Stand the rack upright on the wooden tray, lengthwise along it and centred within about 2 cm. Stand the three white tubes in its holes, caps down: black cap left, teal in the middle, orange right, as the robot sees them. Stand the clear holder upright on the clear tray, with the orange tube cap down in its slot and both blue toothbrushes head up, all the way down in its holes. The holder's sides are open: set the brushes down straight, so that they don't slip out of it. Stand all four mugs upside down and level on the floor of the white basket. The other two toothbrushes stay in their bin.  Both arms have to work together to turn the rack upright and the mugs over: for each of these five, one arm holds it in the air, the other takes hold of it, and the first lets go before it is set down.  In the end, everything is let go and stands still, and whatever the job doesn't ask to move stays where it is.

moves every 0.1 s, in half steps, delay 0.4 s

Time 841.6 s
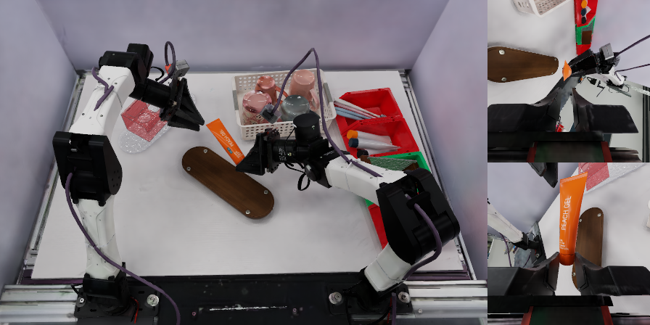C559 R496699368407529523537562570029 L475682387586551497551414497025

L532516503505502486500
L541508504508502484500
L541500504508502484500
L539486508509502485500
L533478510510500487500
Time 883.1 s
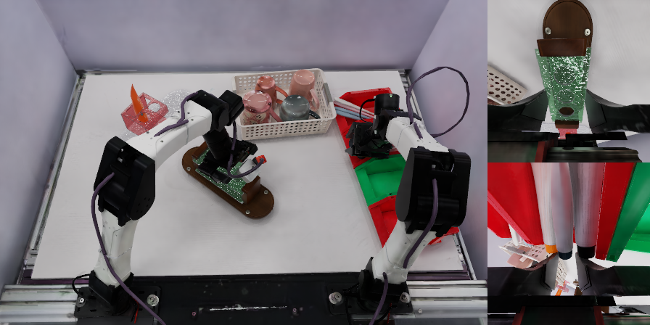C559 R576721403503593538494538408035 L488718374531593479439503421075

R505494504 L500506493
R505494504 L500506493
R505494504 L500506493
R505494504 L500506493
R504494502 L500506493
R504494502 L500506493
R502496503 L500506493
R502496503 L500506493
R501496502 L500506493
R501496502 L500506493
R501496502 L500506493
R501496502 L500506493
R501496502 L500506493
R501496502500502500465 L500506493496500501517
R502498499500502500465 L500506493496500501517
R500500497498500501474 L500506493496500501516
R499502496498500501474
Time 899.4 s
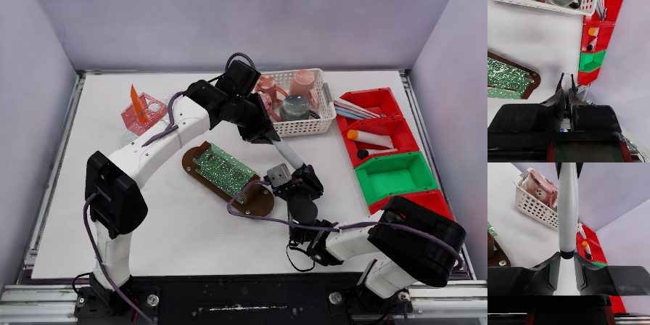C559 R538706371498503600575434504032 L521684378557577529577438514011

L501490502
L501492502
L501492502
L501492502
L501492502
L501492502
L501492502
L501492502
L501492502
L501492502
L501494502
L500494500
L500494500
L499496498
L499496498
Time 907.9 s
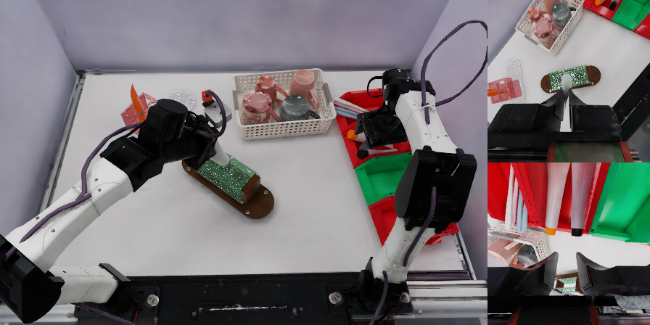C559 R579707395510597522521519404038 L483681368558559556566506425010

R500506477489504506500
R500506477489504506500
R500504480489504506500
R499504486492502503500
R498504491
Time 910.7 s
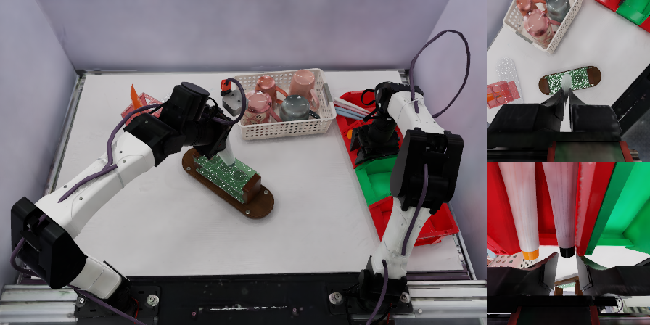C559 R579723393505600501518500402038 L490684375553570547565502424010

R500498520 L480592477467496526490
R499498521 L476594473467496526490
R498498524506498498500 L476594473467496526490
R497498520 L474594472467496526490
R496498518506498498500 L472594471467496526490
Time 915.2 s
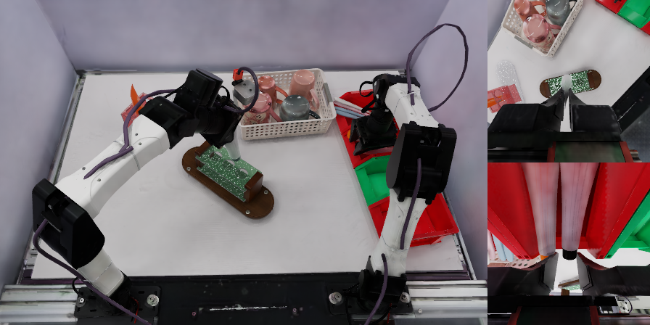C559 R581723401507600501512500401038 L493683379552572546564502424010

R509504495496508498500 L476488475511498491490
R509504495497506500500 L485498487511498491490
R506502495 L482516486508496494490
R502500496 L482512486506496495490
L487506493508496494490
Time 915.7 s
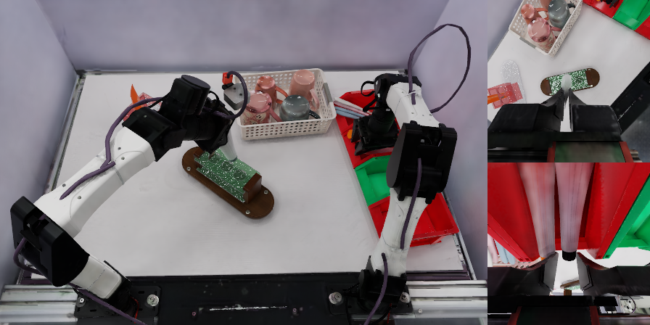C559 R582723401507600500509499400038 L489677374556565551565504424010

R498500497 L488508494508496494490
L488514494506496495490
L489520499
L492518503
L495516506
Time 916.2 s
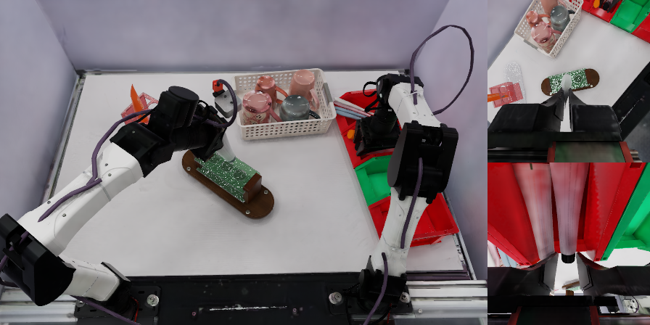C559 R583724400507600499507499400038 L487678371558560554565506424010

L495514506
L494514505
L492514503
L494514502
L493514500
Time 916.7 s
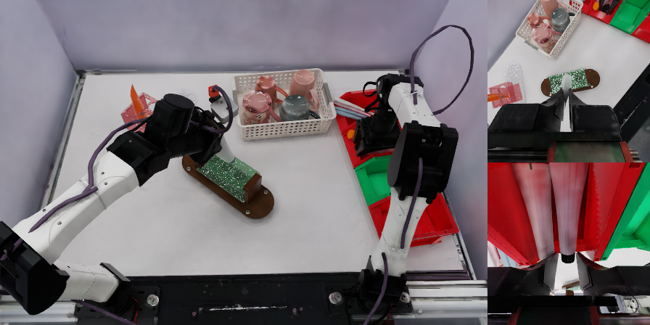C559 R583724400507600499507499400038 L486679370559558556565506424010

L496508501
L497504502
hold
hold
hold
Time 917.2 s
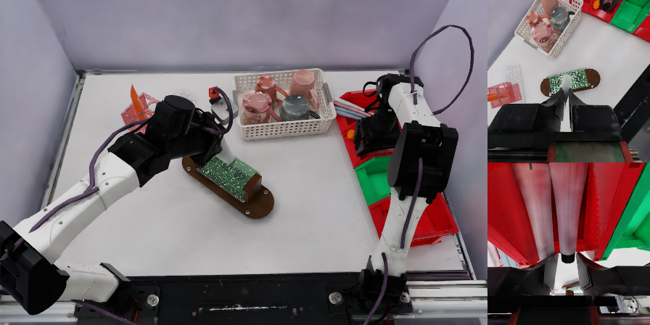C559 R583724400507600499507498400038 L486681370559559555565506424010

hold
hold
L497500500
L495500496
L492500493
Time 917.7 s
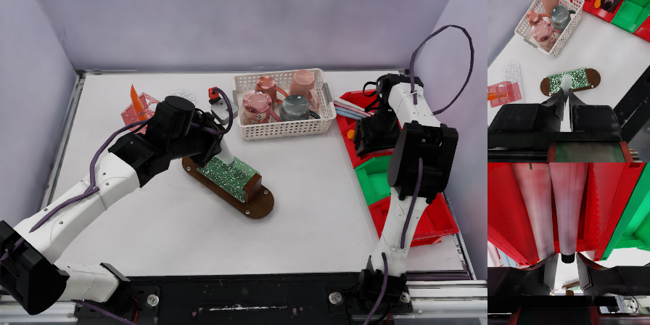C559 R583724400507600499507498400038 L486681370559559556566506425010

L491500492498500501490
L490500490
L488500491497498502490
L490504493
L490506493
L492508493
L492506493
L492506493
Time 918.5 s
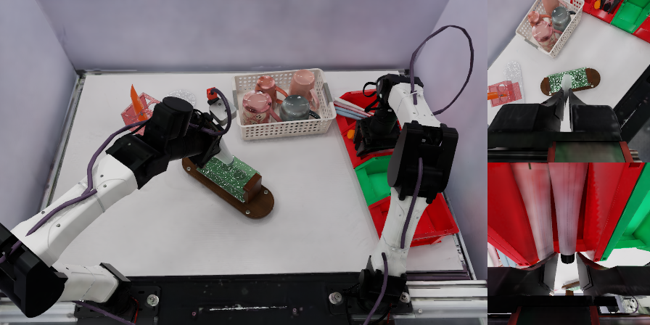C559 R583724400507600499507498400038 L486680369559558557566506425010

L492506493
L495502496
hold
hold
L500496500
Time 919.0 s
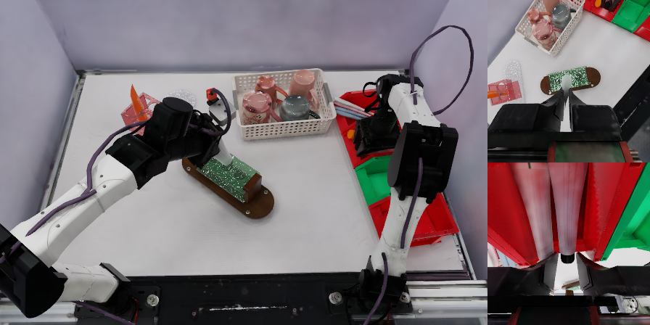C559 R583724400507600499507498400038 L485681369558560556566506425010

L501494502
L501494502
L501496502
L501496502
L501496502
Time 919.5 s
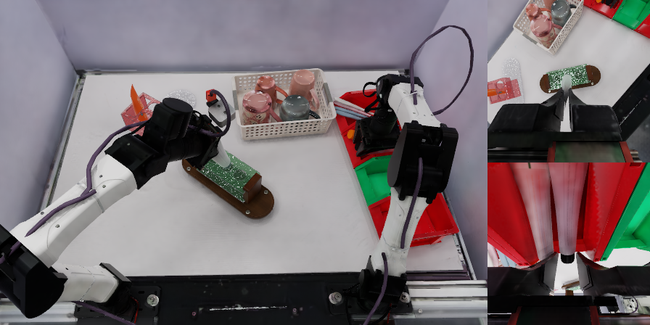C559 R583724400507600499507498400038 L484681368557560556566506426010

hold
L501496502
hold
L501496502
hold
hold
hold
hold
L503496500
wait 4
L503502500
L503504500502502499490
L503510500
L503516500
L502524499
L500534493500504500490
L497540490
L496540488
L498536491
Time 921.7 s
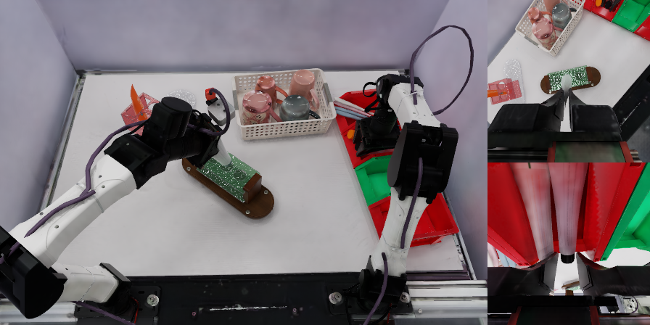C559 R583724400507600499507498400038 L485681369558559557567506426010

L500534493
L504534499495504504490
L508534504490504507490
L515534513481504515490
L523538523473504521490
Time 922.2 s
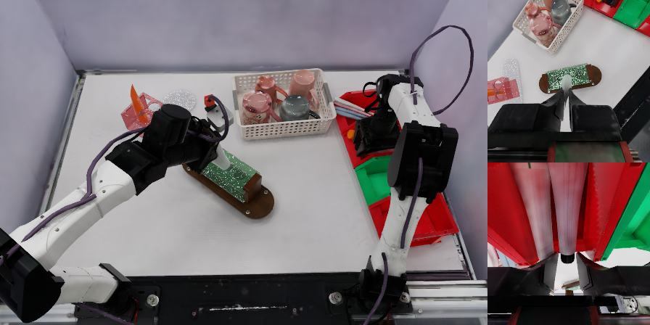C559 R583724400507600499507498400038 L484685368558559557567506426010

L527542525467504526490
L521552517465504527490
L512552506468504524491
L503554498471504522490
L500552493475504520490
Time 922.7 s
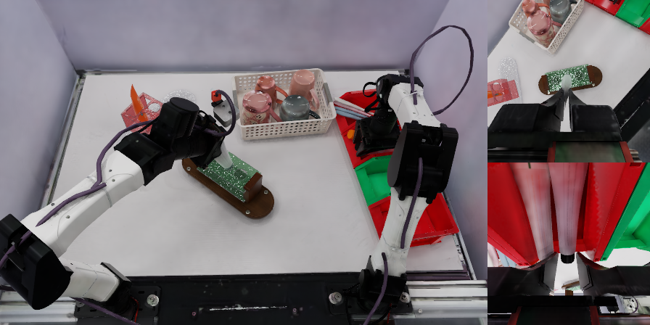C559 R583724400507600499507498400038 L486686371556564553566505425010

L500550490478504517490
L501548492479504516490
L501546492481504515490
L501544492483504513490
L501546492483504513490
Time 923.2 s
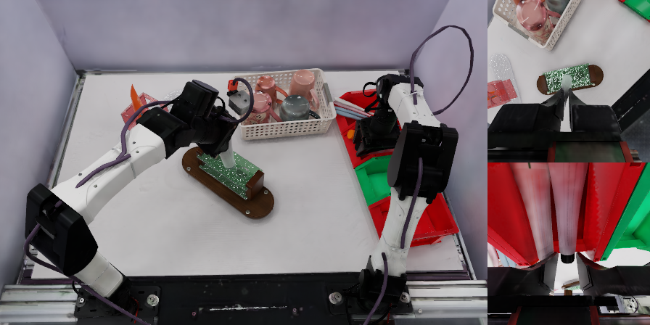C559 R583724400507600499507498400038 L489689376549575545566501425010

L499542488486504511491
L497536487487504510491
L496532485489504509491
L496530485489504509491
L496530485489504509491
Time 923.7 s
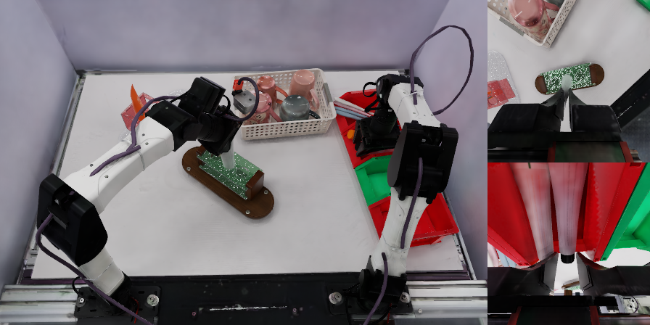C559 R583724400507600499507498400038 L490692377546579541566500425010

L496530485489504509490
L496530485489504509491
L496526485490502507491
L496518485492502506491
L499510488
L500504493
hold
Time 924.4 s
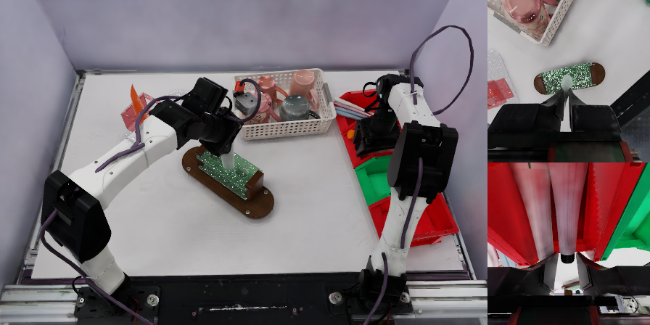C559 R583724400507600499507498400038 L490695376545581538566499425010

hold
hold
hold
R500500500500500500462 L502500503502500499532
R500498500500500500462 L502498503502500499532
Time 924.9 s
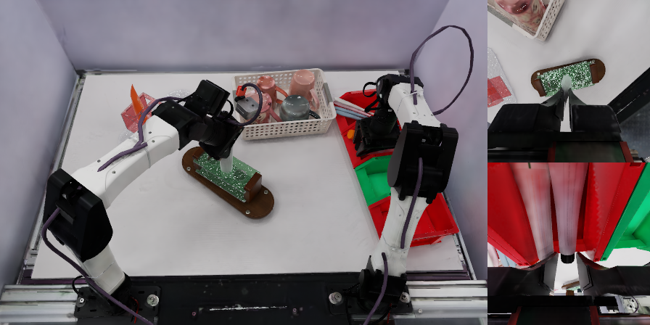C559 R583724400507600499507498400038 L489696375543583535565498424010

R501500502500500500474 L502498503502500499528
R500500500500500500474 L501500502
R498498501500500500474 L498496501
R498494501 L497492500
R498480501 L492480496
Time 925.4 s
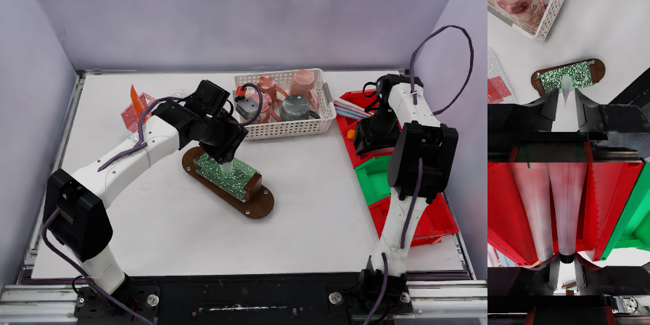C559 R583724400507600498507498400027 L489696375543583535565498424040

R497466502 L485468491
R493438500 L481444485
R490412500503502500490 L477420483
R486394498507502500490 L481398479502502496500
R482382493510500500490 L486390475500504493500
R477386490516494498490 L501400472493510488500
R473394491519490495490 L516416468485514484500
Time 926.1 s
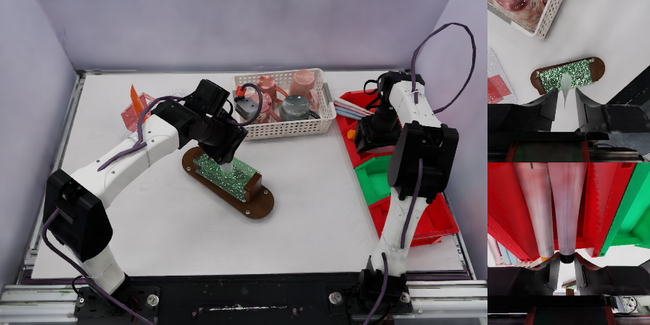C559 R583719401507600499507499400027 L489693374542584534565498424041

R468418492521478494490 L537442466474522480500
R469436496522470493490 L554466469466526476500
R474458500524460489490 L564490466459530473500
R477474500523454485490 L568496460458532472500
R478484507527450482490 L567498459459534466500
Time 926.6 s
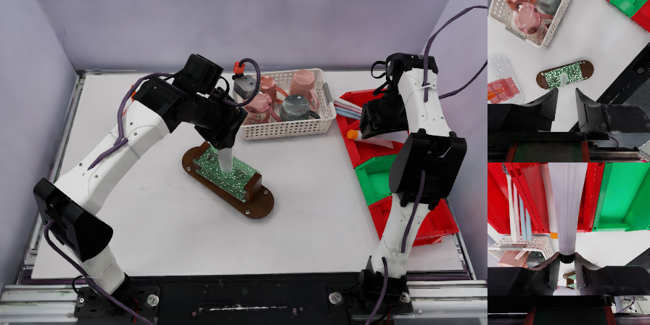C559 R580701400508599510510509401027 L493672372553578533560493420041

R481484517530446480490 L567498459461534462500
R483484521533446477490 L562502460464532462500
R487480523535446473490 L559502465465530461500
R488478524536448472490 L549498475472526466500
R488476527538448471490 L540498480477522470500
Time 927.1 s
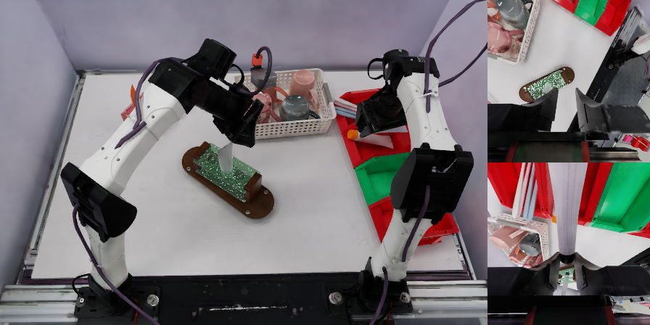C559 R575695396509597522534518408027 L506672367569573506542467415041

R489474529538450471490 L525500486483516478500
R491474527538450468490 L515496491488510484500
R489474529538452468490 L507496492491506489500
R489472529540452467490 L502500496492504493500
R490470530542454465490 L500502497494504495500
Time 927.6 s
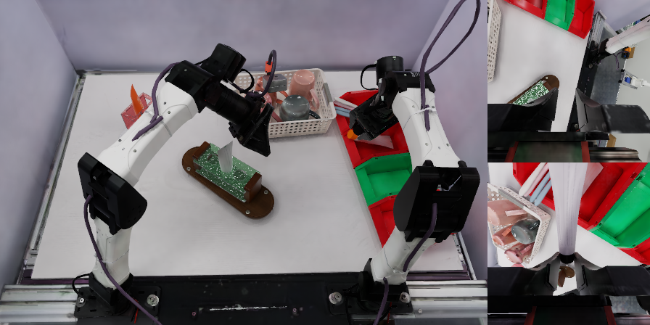C559 R572694393510591539562525426027 L514673363579560485524449417041

R490468530543454464490 L499504498494502495500
R485468529543456464490 L499504498495502496500
R479466529545456463490 L497504502
R461470522545458463490 L497498502
R446472519545458463490
